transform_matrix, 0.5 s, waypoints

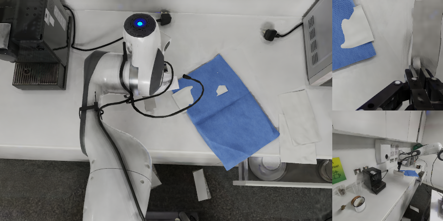R 675 -40 144, 0 1 -100, -23 97 1, 9. Camera 346 -103 1011, 25 0 -97, 2 -100 0
matrix: -0.973 -0.231 0.001 0.675 -0.231 0.973 0.007 -0.040 -0.003 0.007 -1.000 0.144; gripper: 0.009

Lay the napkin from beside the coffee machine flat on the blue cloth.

matrix: -0.991 0.131 -0.006 0.608 0.131 0.991 0.005 -0.214 0.007 0.005 -1.000 0.144; gripper: 0.000
